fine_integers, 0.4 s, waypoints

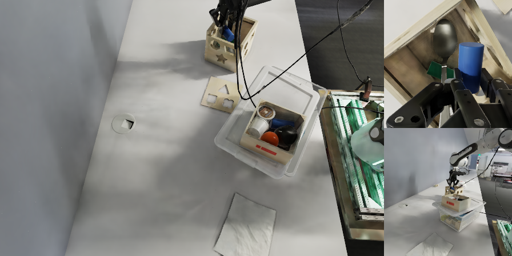R 551 -330 131, 0 1 -100, 87 49 1, 29. Camera 628 370 723, 2 -45 -89, -100 -7 1
55103,-32972,13144,-15780,-27119,-147,2871

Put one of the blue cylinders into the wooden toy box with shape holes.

55167,-33490,13016,-15882,-27080,-76,50
